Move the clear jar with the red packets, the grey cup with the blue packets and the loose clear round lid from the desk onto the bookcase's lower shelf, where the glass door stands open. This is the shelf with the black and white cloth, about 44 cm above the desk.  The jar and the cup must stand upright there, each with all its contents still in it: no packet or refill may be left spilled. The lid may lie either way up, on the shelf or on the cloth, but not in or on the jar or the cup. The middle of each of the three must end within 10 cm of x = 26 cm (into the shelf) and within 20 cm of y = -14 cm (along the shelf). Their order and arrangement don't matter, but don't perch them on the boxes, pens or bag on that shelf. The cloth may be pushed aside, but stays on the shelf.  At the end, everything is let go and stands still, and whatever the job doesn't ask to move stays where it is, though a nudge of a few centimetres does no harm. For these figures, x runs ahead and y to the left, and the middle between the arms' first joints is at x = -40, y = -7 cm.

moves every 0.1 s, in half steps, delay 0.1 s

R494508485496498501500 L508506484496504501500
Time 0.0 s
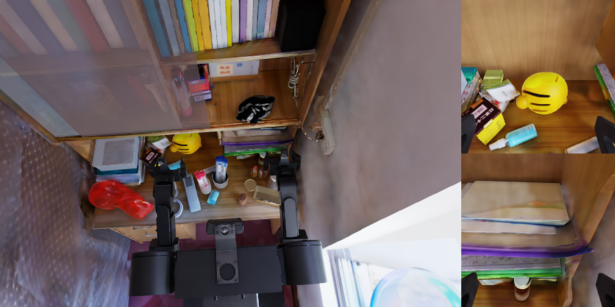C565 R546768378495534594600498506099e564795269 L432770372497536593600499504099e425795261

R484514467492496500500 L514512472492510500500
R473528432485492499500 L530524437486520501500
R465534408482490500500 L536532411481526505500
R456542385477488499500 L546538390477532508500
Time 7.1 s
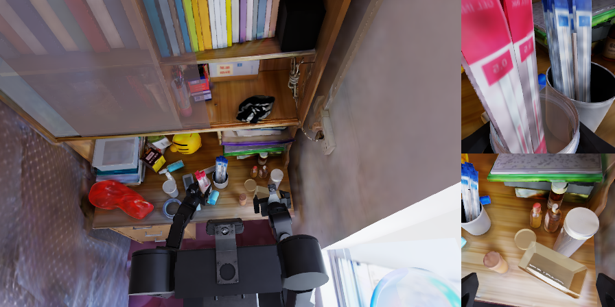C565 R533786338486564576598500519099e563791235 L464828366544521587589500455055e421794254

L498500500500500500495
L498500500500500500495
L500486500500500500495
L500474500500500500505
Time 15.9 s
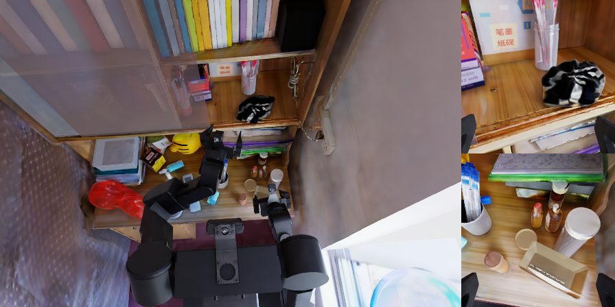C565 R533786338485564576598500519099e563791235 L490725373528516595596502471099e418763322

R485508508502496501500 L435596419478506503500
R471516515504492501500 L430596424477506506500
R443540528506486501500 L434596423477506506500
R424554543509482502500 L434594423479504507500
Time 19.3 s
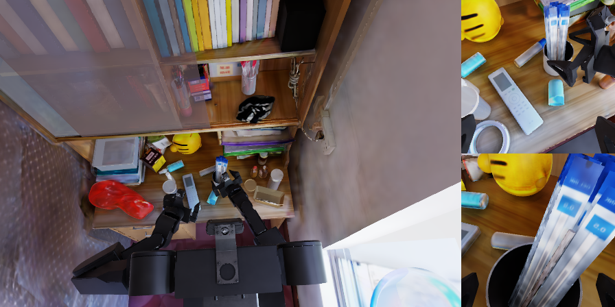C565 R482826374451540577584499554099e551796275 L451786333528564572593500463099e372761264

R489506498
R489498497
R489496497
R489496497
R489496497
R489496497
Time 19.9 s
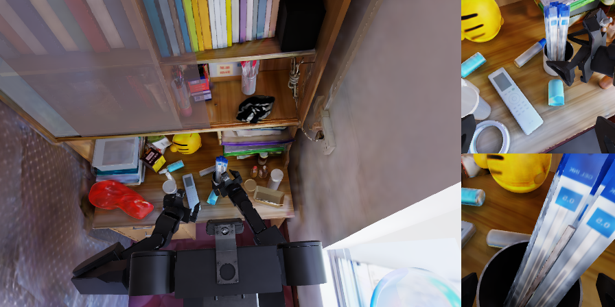C565 R481828375451541577584499554099e551796277 L451786333528564572593500463099e372761264

R491498498
R495500497
hold
hold
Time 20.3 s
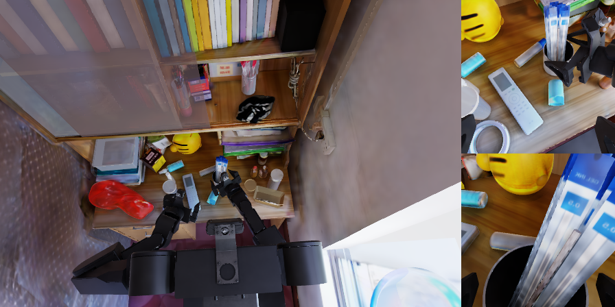C565 R480828375450541577584499555099e550796277 L451786333528564572593500463099e372761264

R498500500500500500494
R500500500500500500494
R500500500500500500488
R500500500500500500488
R500500500500500500488
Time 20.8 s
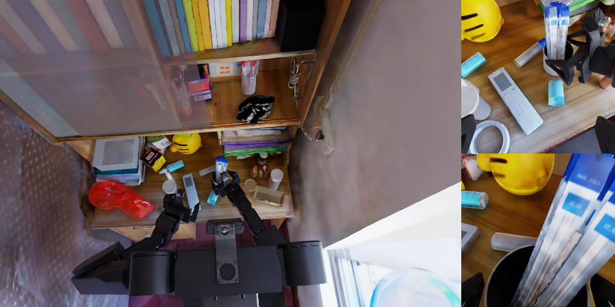C565 R480827375450541577584499555086e550796277 L451786333528564572593500463099e372761264

R500500500500500500488
R500500500500500500488
R500500500500500500494
R500500500500500500494
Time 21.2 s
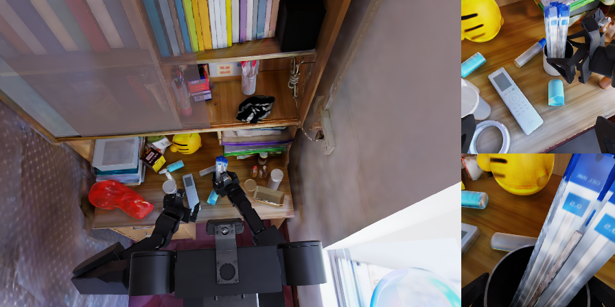C565 R480827375450541577584499555079e550796276 L451786333528564572593500463099e372761264

R505490495500500500494
R508478490500500500504
R521452476
R532424472
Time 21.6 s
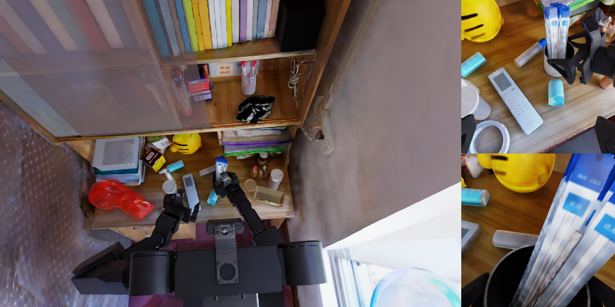C565 R480827372451544575584501554079e552796274 L451786333528564572593500463099e372761264

R558384486514506505500
R580366499518510506500
R589350509518512506500e557494482
R585346510520512506500e552492494
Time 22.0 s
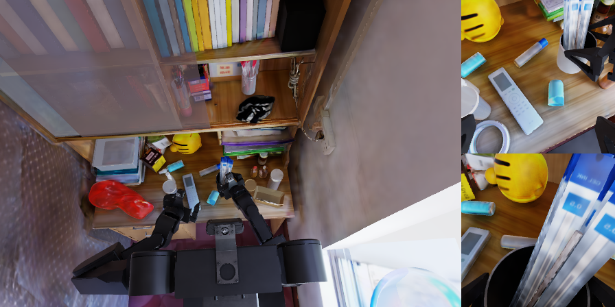C565 R490808368453541578586503551079e557796268 L451786333528564572593500463099e372761264

R568338510522508505500
R558336509518508506500
R546330512517506504500
R537320518522506505500
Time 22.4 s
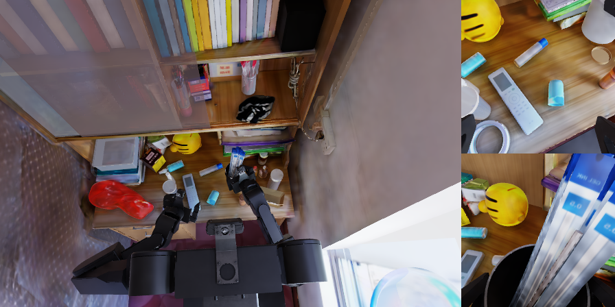C565 R499787368455538581588503548079e561796269 L451786333528564572593500463099e372761264

R529316518522504505500
R519322512518502506500
R511322512520502506500
R505320511520502507500
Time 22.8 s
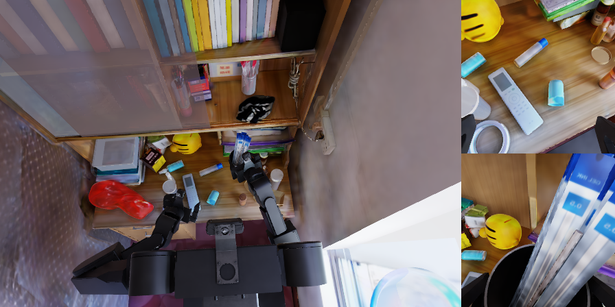C565 R503759371457534583589500546079e560793283 L451786333528564572593500463099e372761264

R504322507518500508500
R506326507516502506500
R508338506516502506500
R503352503516500508500e492424621
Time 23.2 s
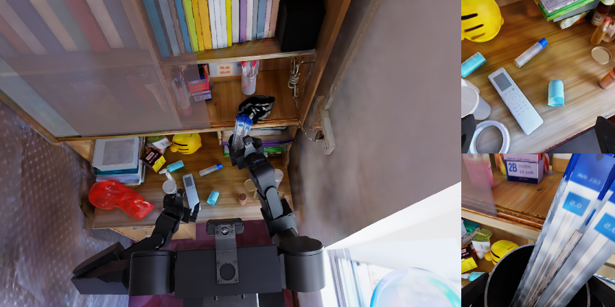C565 R502726373456528585589500546079e552784309 L451786333528564572593500463099e372761264

R508394500512502505500e514434591
R503422497512500499500
R510464498508500498500
R510480500506502501500e518486514
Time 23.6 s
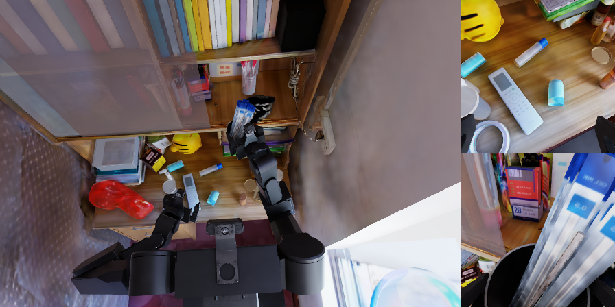C565 R502712374454524586588502547079e550775323 L451786333528564572593500463099e372761264

R512490499
R510490500505502497500
R510486500506502499500
R512486499506502499500
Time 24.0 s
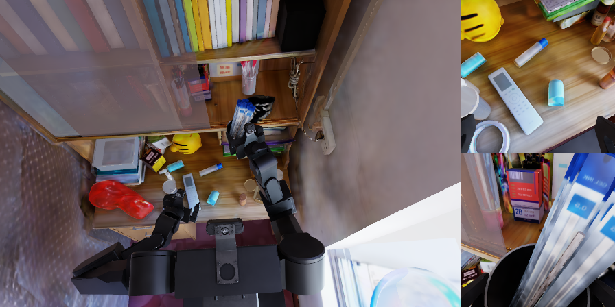C565 R502712374455524586589502546079e551774323 L451786333528564572593500463099e372761264

R510490498
R505494497
R501496498
hold
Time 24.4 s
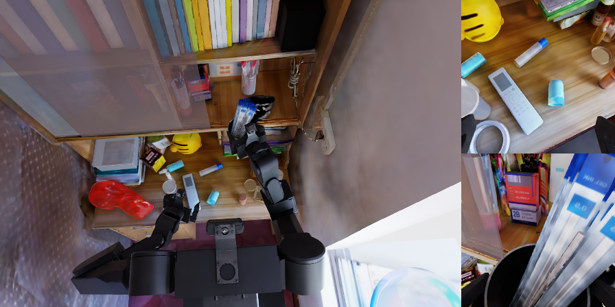C565 R503711374455522587589501546079e552774324 L451786333528564572593500463099e372761264

hold
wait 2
R496494517
R492486535
R486478569497502497500e515452546
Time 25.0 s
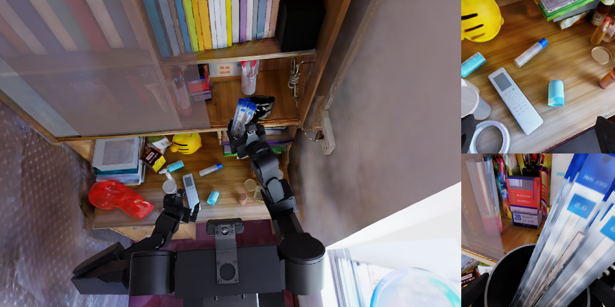C565 R502708375454520587589500546079e553771327 L451786333528564572593500463099e372761264

R480478595493502496500e516438556
R476484615489504490500
R471496620484504492500
R465510621477502491500
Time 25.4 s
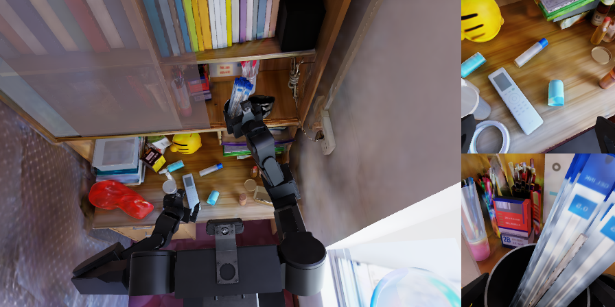C565 R500702394457524587589499545079e554759336 L451786333528564572593500463099e372761264

R463512620477500491500e493424549
R460518606478498493500e494430543
R468526598481502488500
R484554572484504494500
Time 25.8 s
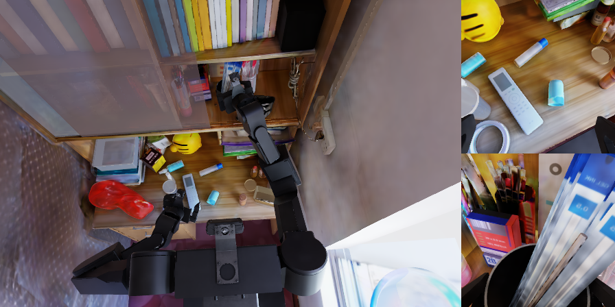C565 R493703414458536583589499545079e554749343 L451786333528564572593500463099e372761264

R488574544487502497500
R485578516491498498500
R486576503491498498500e508528484
R492556500494498499500e509520487
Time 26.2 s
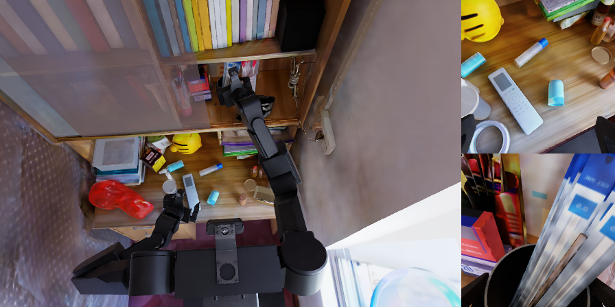C565 R492713420458540582589501545079e554749343 L451786333528564572593500463099e372761264

R496540501
R505526503
R504520501
R502514501
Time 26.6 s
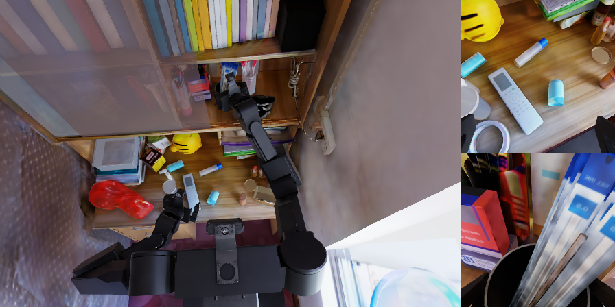C565 R491717420458540581589500546079e554751342 L451786333528564572593500463099e372761264

R502514501
R504512501
R502512501
R502510501
R502508501
R502506501
R502504501
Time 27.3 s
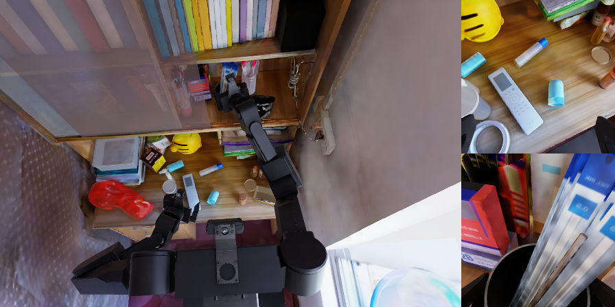C565 R491718420458541581589500546079e554751342 L451786333528564572593500463099e372761264

hold
hold
hold
R500502500500500498516
R500500500500500498516
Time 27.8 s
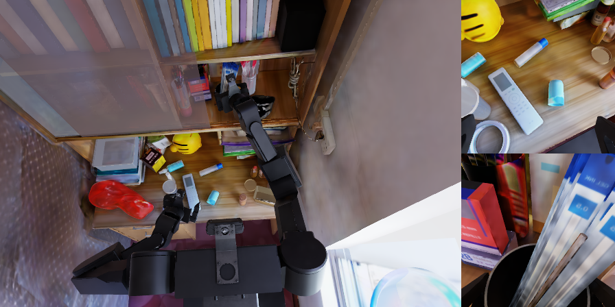C565 R491718420458541581589501546082e554751342 L451786333528564572593500463099e372761264

R500500500500500500512
hold
hold
hold
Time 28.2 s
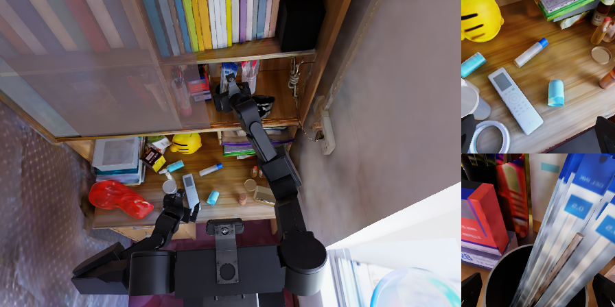C565 R491718420458541581589501546093e555752342 L451786333528564572593500463099e372761264

hold
R507498486
R514496472
R525484441
R534486418
R535480391516498508500 L514506509500506500495
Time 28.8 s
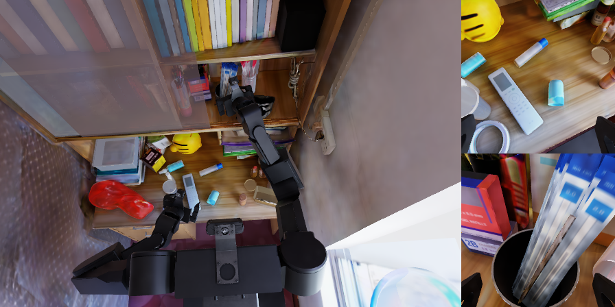C565 R496717411459543580589501546093e558756338 L451786333528564572593500463099e372761265

R531476373530500513500 L528512516498512500495
R523488357535498516500e541574430 L554526534496522501490
R516490352535496518500e536572426 L573530554497530503490
R521514363527500508507 L587542570497536505490
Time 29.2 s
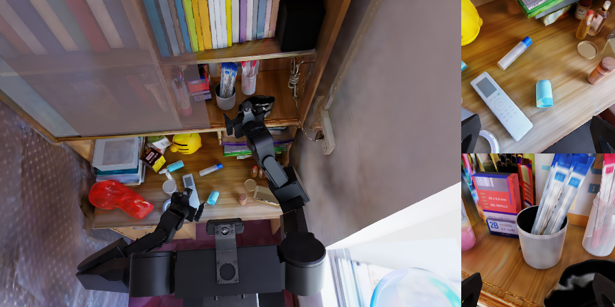C565 R504714388458520589591500543093e564768327 L462790337539566564586499448085e377764272

R521538376516502506507 L596548574495540505492e557532593
R530574402498510499505 L595554578494540508495e565526600
R540600418484516494500 L598554581493538506500
R537612433478516493500 L593554580496538509500
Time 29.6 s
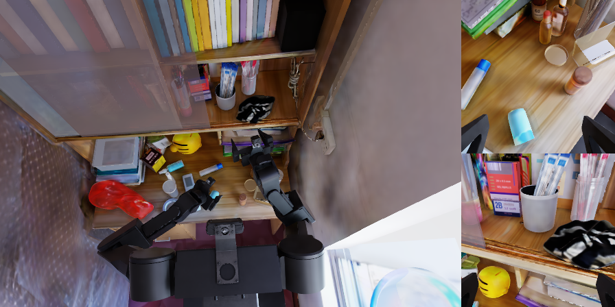C565 R511726369467518593594499533099e569780309 L484799349556570545564499423077e388769291

R541620439471518492500 L591558579496540509500
R542622443469520493500 L585562570496540509500
R542618445472520494500 L577568570497538513500
R542622443470520495500 L567574558495538514500
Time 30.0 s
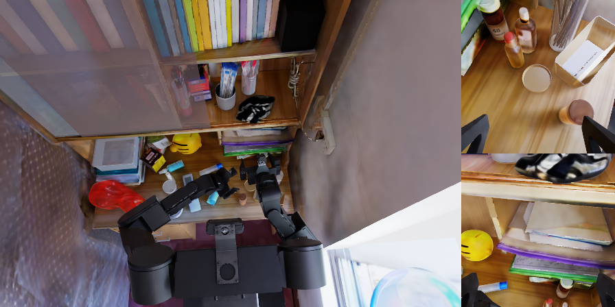C565 R521750359484537591598499517099e573789287 L503809360564572525536500407077e404766311

R544624444468522497500e499524369 L565576554495538514500
R540614451471520499500e491518379 L545576541497534513500
R541606457471522501500 L529574534499528515500e587476553
R524576470480516501500 L511560520498520511500e563484532
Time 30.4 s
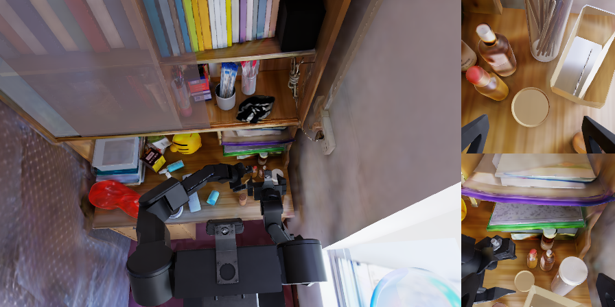C565 R530769350496552585600498505099e575792268 L516820365565575507510500401077e420762325

R513558476484510502500 L506544517498512509500
R503530489493506504500 L497522513501506506500
R499514494 L495504514
R493506498 L496500507
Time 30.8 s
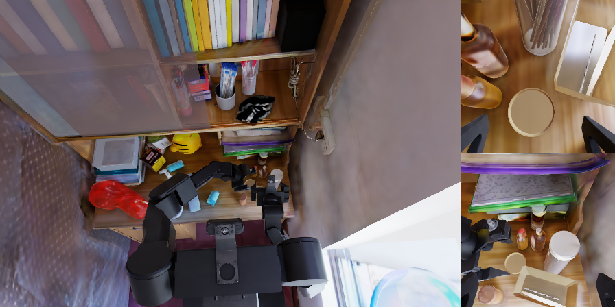C565 R534777346502558582600498499099e575792260 L518828366563578500502499400077e428760329

R493506498 L496498507
R493506498 L496498507
R493506498 L496498507
R495506497 L495498505
R498504499 L495500505
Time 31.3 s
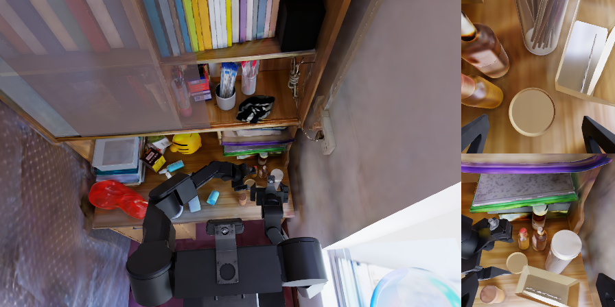C565 R533778346502558581600499499099e574792259 L517827367563578501502500400077e428760329

hold
hold
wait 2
L502516500
L504532501500498502500
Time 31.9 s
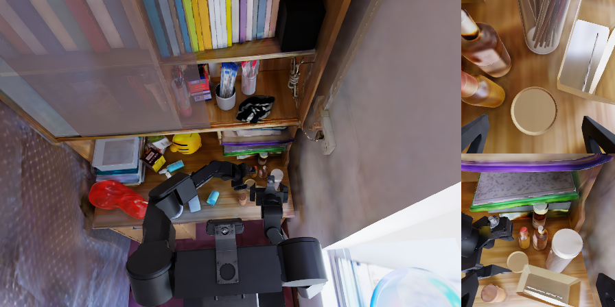C565 R533778346501559581600500499099e574792259 L517828368563578502502501400077e430760330

L508558500
L519572495498496500500
L515564494496496501500
L506554490495496503500
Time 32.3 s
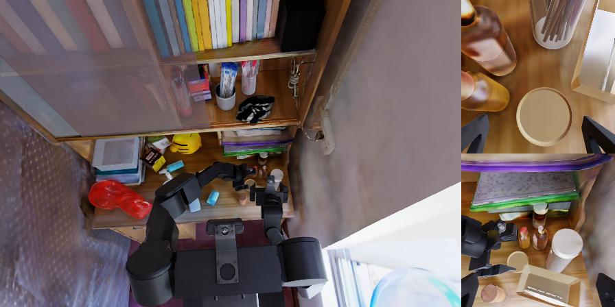C565 R533778346501559581600500499099e574792259 L519836370563578504503503400077e435760330

L500546490495496503500
L503538489
L507524488
L507514486
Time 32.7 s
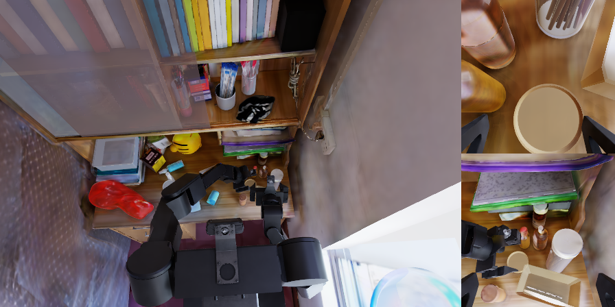C565 R533778346501559581600500499099e574792259 L519843371561579504505502400077e440761330

L507508486
L507508486
L507508486
L507508486
L505508488
L503508489
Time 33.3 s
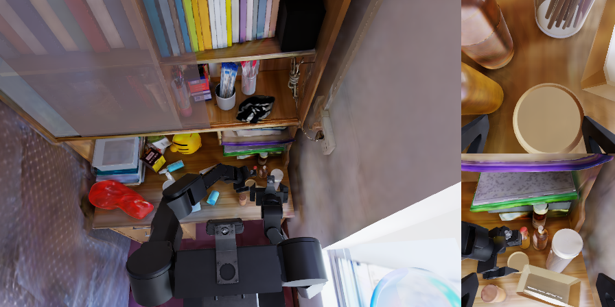C565 R533778346501559581600500499099e574792259 L520843370562578504505501400077e441761330

L501506494
L497506495
L497506497
L497506497
L497506497
L497506497
L497504497
L497504497
L497504497
L497504497
L499504496
L499496496
L499486494
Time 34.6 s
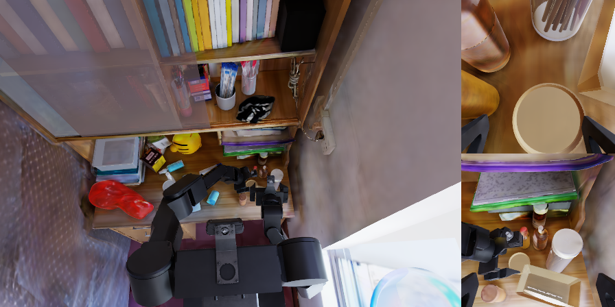C565 R533778346501559581600500499099e574792259 L520843370562579504506500400077e441761330

L506484490500506500500
L505486488501510498500
L507486494501510498500
L509486496503512497500
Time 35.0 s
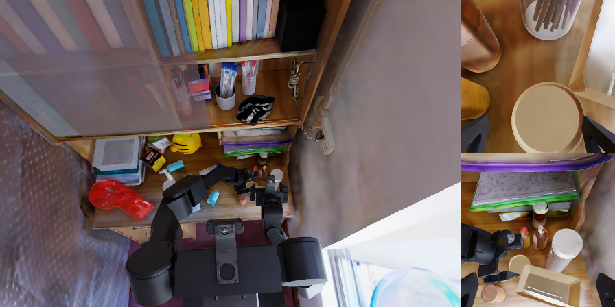C565 R533778346501559581600500498099e574792259 L520843367561579501503499400077e441762330

L507486502504508499500
L504484509
L505484511
L505484511
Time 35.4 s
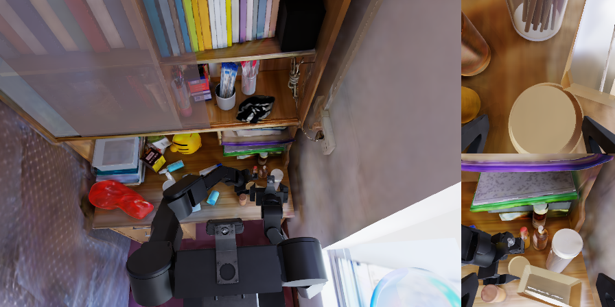C565 R533778346501559581600500498099e574792259 L520844366561579499500499400077e441761330

L504484509
L505484511
L504484509
L503490505
L503492503
L503492503
L503494503
L505492503
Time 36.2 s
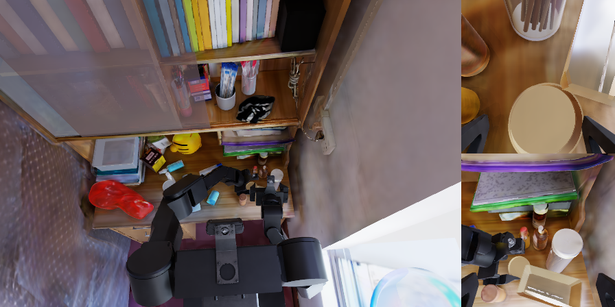C565 R533778346501559581600500498099e574792259 L520843366561579499499499400077e441761330

L505494503
L503494503
L502496501
hold
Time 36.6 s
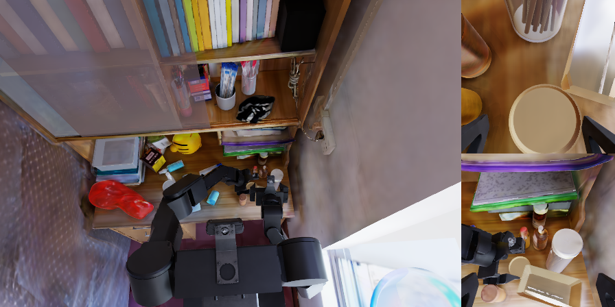C565 R533778346501559581600500498099e574792259 L521843366561579499499500400077e441761330

hold
hold
hold
L500494500
L500488500
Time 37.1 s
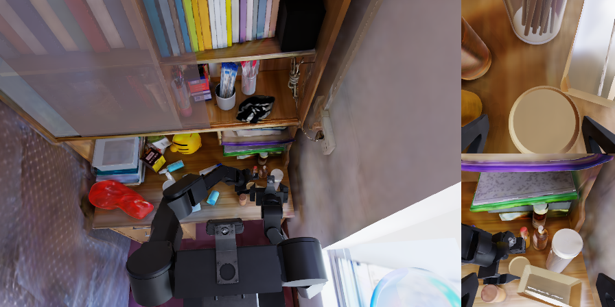C565 R533778346501559581600500498099e574792259 L521843366561579499499499400077e441761330

L500490500
L495496503502502500500
L492502502500508502500
L494502501500512502500
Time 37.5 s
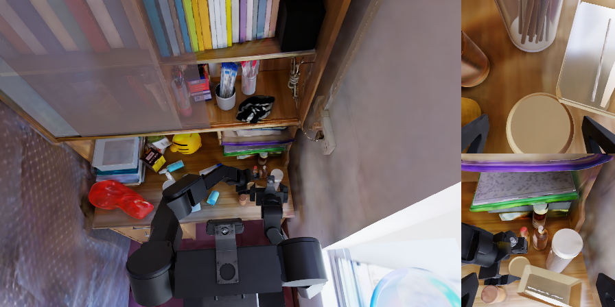C565 R533778346501559581600500498099e574792259 L523840364563578496495499400077e441760331

L493506504501512506500
L494512501501512506500
L496512499501510504500
L492512502499506506500
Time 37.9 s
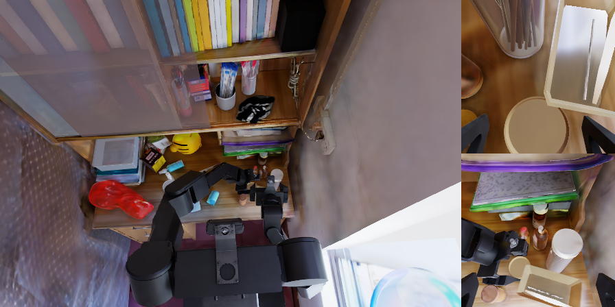C565 R533778346501559581600500498099e574792259 L523840363562578491486500401077e444758332

L489512505501502506500
L489510507
L491510504
L491510504
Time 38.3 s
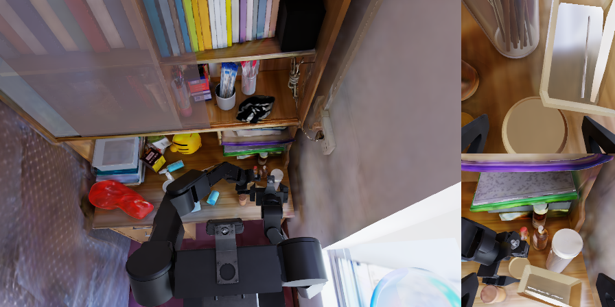C565 R533778346501559581600500498099e574792259 L523840363561578490484500401077e445757333

L491510504
L493506504
L497504503
hold
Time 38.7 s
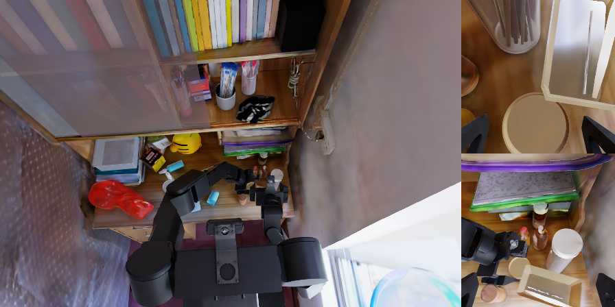C565 R533778346501559581600500498099e574792259 L522841364560579490484500401077e445757333

hold
hold
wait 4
L500506500
L500510500
